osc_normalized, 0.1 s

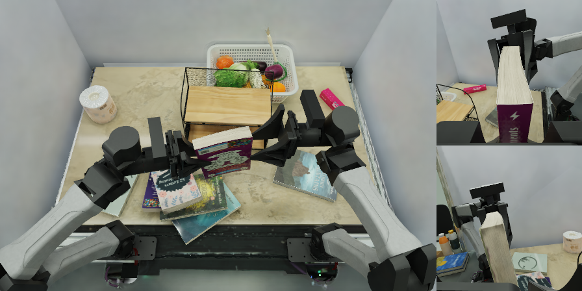R 182 -74 343, -6 100 4, 98 6 -18, 58. L 161 43 324, 24 -96 -11, -97 -24 -5, 22. Camera -154 8 959, 49 0 -87, 1 -100 0

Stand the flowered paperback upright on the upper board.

[-0.004, -0.015, -0.002, -0.029, -0.001, 0.000, -0.58, 0.010, 0.042, 0.002, -0.015, -0.003, 0.125, 1.00]
